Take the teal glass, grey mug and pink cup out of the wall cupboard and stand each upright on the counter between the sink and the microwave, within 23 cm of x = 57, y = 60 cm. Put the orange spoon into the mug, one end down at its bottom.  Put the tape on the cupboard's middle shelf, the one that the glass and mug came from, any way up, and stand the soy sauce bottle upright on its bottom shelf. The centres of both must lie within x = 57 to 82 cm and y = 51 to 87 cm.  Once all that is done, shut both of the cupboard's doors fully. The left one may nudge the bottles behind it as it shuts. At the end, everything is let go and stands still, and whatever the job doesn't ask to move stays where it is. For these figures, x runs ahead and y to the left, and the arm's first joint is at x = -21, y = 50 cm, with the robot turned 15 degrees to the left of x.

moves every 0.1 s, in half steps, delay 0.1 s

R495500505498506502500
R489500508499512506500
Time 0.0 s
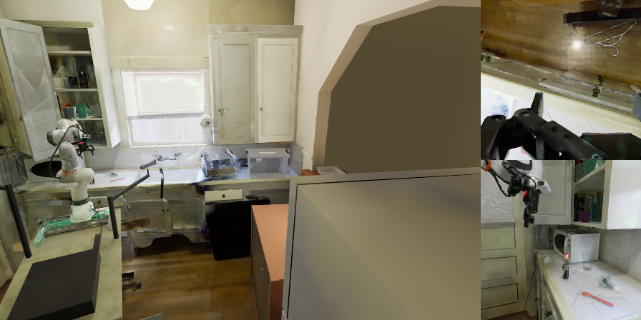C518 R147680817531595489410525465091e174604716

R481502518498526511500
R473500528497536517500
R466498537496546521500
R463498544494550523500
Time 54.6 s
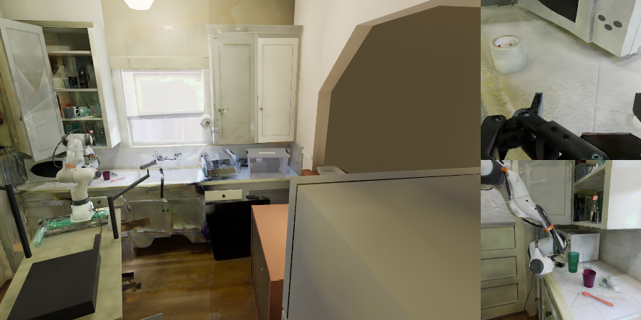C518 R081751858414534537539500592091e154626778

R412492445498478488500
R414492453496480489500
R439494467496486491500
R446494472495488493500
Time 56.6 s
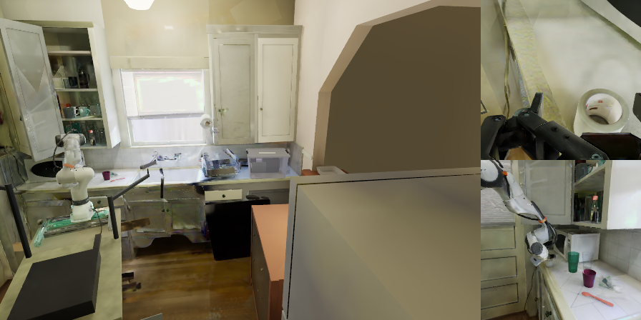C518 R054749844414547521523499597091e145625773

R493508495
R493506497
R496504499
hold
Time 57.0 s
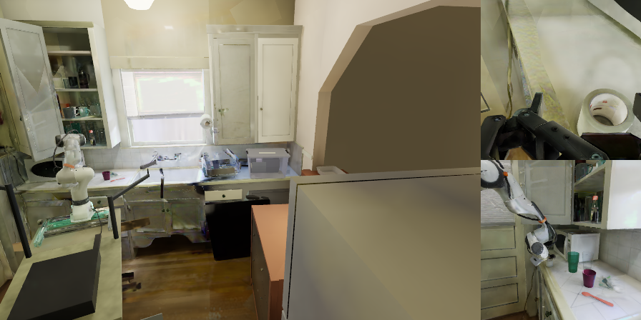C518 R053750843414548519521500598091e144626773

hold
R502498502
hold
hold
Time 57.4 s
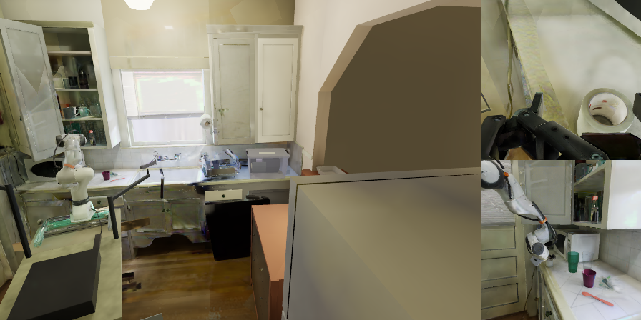C518 R053751844414548519521500598091e145626774

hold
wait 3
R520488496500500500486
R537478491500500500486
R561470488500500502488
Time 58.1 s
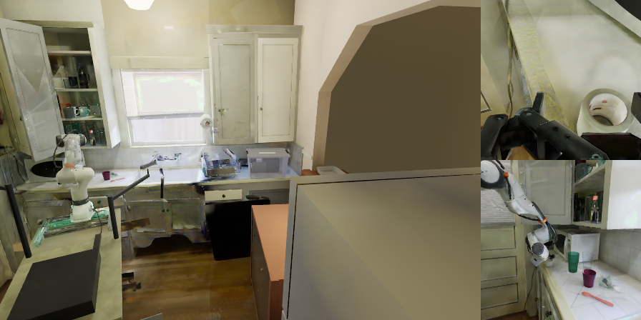C518 R054751844414548518521500598078e146626773

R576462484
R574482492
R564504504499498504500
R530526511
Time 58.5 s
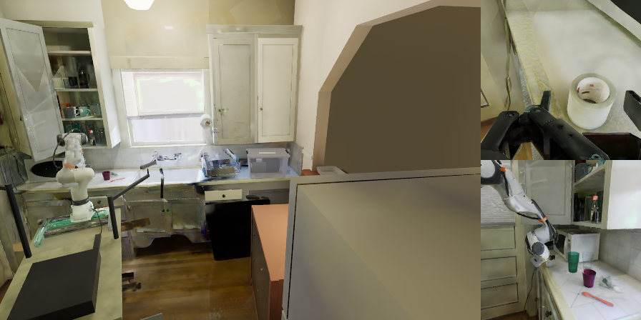C518 R063749845415549519522500598076e149624773

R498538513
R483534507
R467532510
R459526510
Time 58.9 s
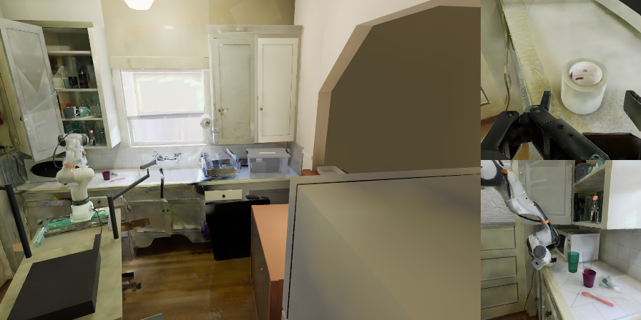C518 R065753846414548518522501598076e149626775

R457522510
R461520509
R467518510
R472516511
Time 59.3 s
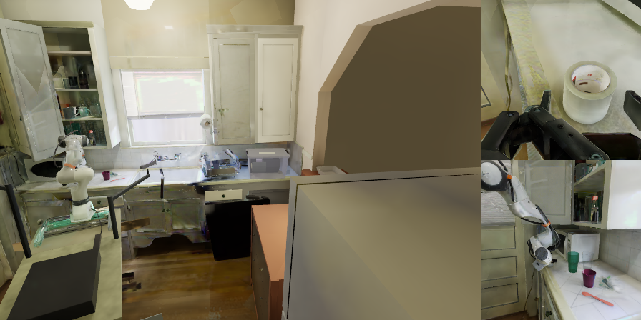C518 R060756847414548517520501598076e147629778

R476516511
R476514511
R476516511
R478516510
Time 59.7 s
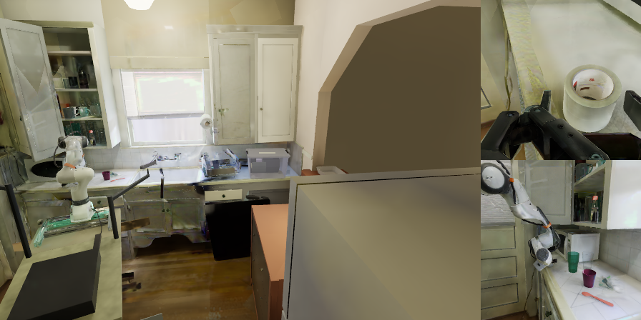C518 R057757847413547516519502598076e145631779

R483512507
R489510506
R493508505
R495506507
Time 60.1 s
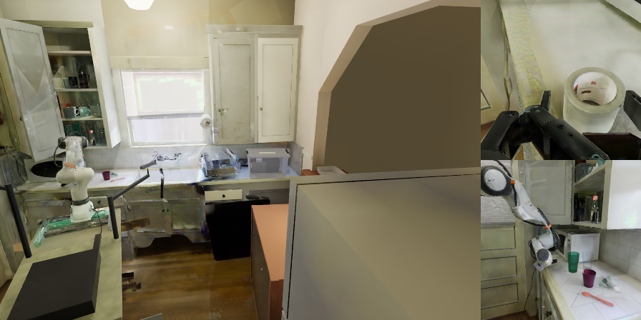C518 R055758848413547516519502598076e144632780

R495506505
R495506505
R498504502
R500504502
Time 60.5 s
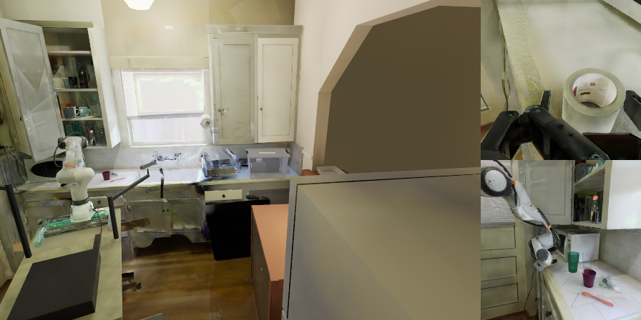C518 R054759848413547517521502598076e144633780

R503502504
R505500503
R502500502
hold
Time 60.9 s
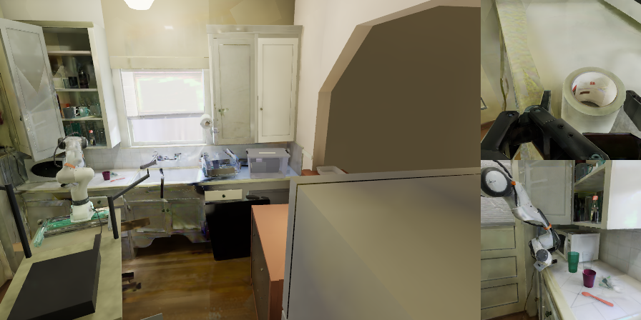C518 R054759849414547518521501598076e143633780

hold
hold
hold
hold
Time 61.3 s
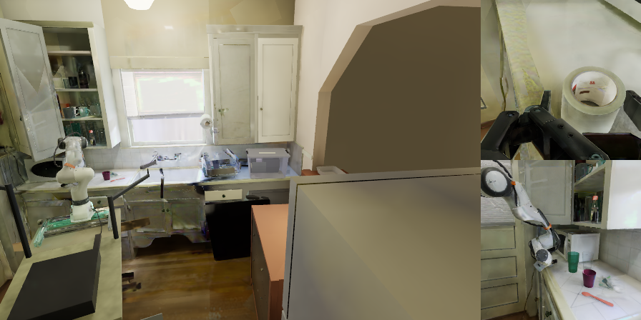C518 R054759849414547518521500598076e143633780

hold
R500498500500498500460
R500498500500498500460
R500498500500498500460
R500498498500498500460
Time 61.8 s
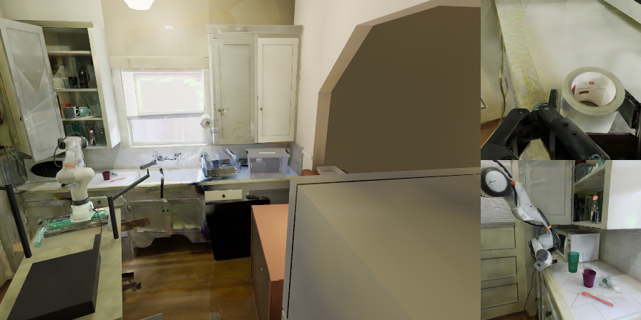C518 R054759849414547518521500598060e143633780

R500500498500498500460
R500500498500498500460
R500478498500498500460
R500456498
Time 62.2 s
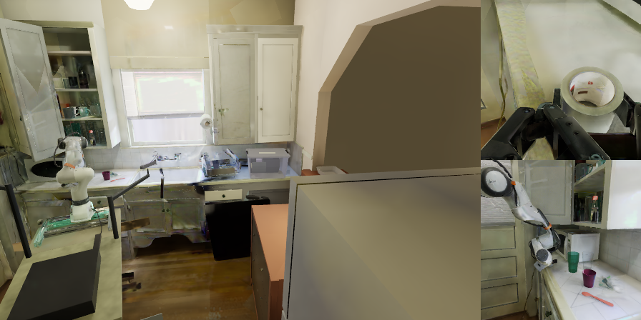C518 R054759849414547518520500598056e143632779

R505412503
R511374506
R527346515496504499490
R545334520496506499490
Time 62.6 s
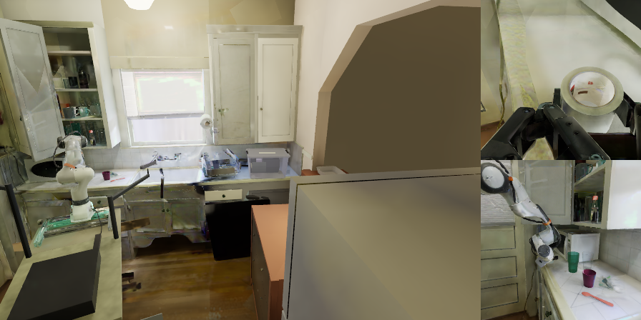C518 R053750851413546517519499598056e145629777

R560334525495508497490
R570338527495508497490
R573346529493508497490
R572350527494508499490
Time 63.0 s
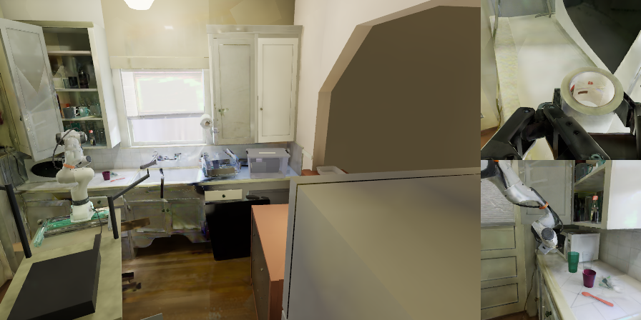C518 R059723859414546520521498598056e152618766

R568352528494508499490
R566352524494506499490
R563350523494506501490
R560348525494508501490
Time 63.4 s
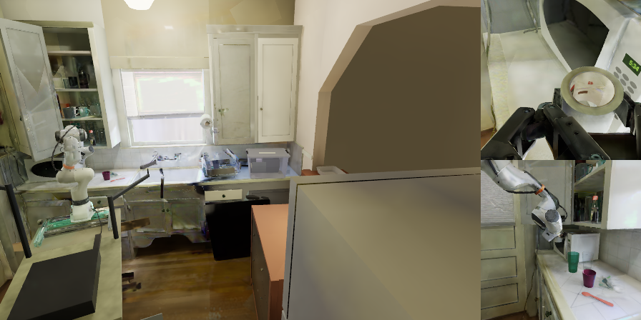C518 R067704866415547522524497597056e157612758

R558346526494510503490
R556346526494510503490
R556346526493510503490
R556348526492512501490
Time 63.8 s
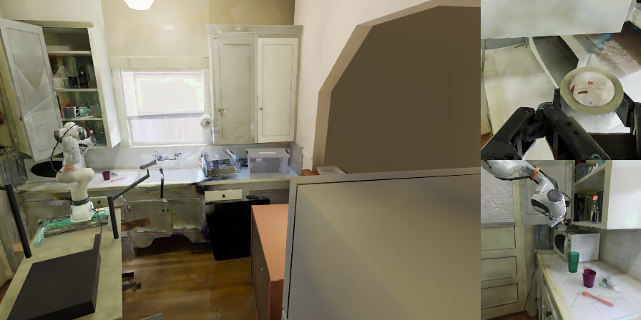C518 R075682871416547526529497596056e162608750

R555348524494514501490
R553348522494514501490
R552348519494516503490
R552348519494516503490
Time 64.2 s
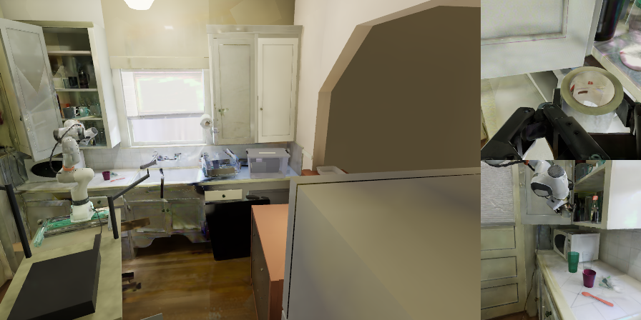C518 R083659877418547532535497594056e166606744

R555348520494518503490
R557350522494520501490
R562352527492522501490
R563356531492524501490
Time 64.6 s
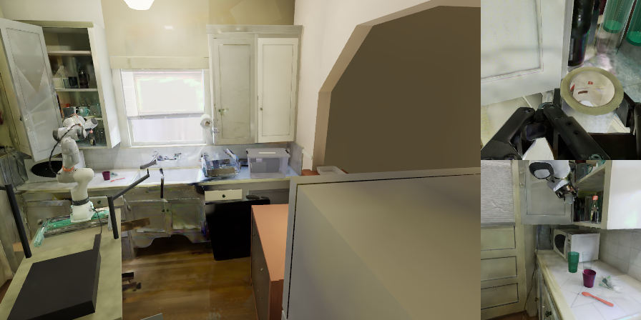C518 R091636881421547540544497590056e168605739

R566358536494528501490
R569362540494530501490
R572366545494532503490
R577368551494534503490
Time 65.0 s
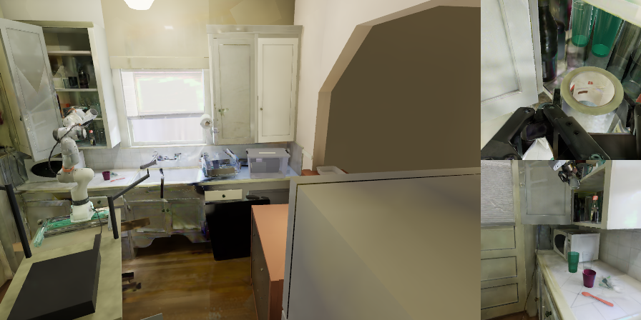C518 R101614886428547551557498582056e170604738

R575372563494536503490
R571376576494538503490
R544400593494534503490
R519422608494528503490
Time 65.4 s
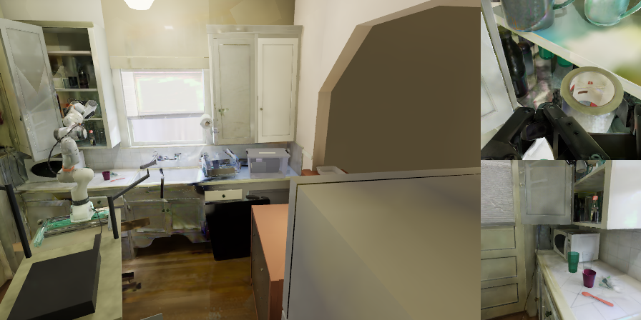C518 R113595893438546564571498571056e169605741

R485458613494518503490
R463482615494512503490
R462494591494506503490
R456498580496504503490
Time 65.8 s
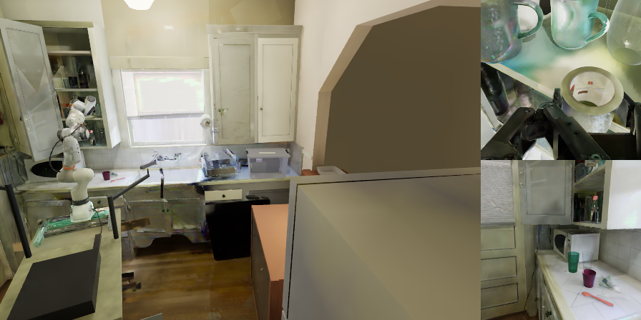C518 R112589906445547568577498564056e166609754

R460496567
R462494558
R470492546
R477500541
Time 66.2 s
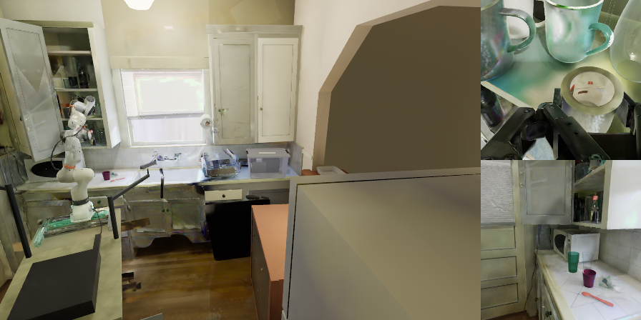C518 R106590915445548568577498563056e162616766

R484504534
R487508529
R490508522
R493508518
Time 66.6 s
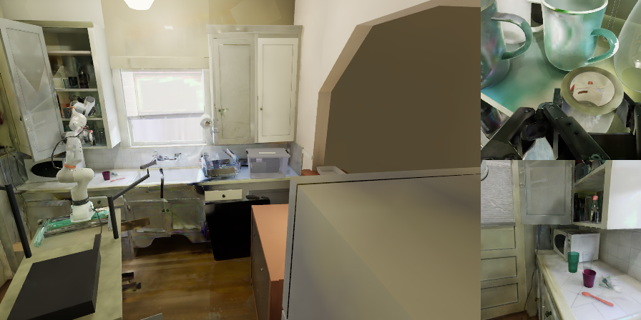C518 R103592919445548569577498563056e161619771

R498510513
R500510510
R501510508
R501508508
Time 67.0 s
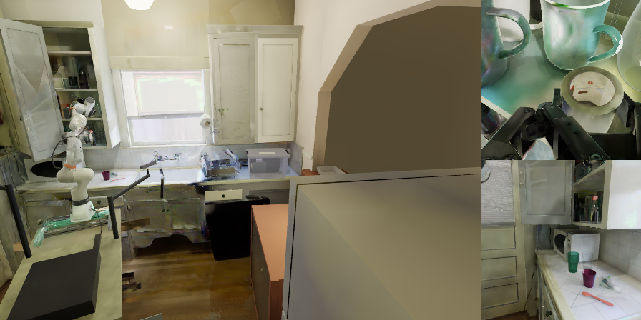C518 R102594920445548568577498564056e160620773

R501504506
R501502506
R503500506
R503500506
R503500506
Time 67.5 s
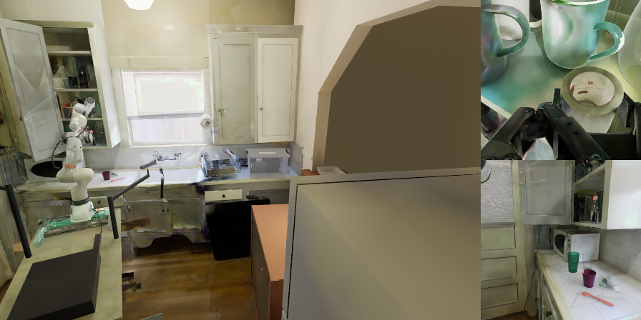C518 R102595920445548568577498564056e160620773

R503500504
hold
hold
hold
